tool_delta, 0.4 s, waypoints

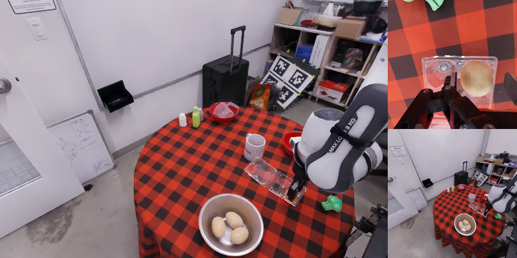R 331 658 435, 0 100 0, -70 0 -71, 62. Camera 719, -3 63 78, 100 4 0

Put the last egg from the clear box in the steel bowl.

R498500510500499500460
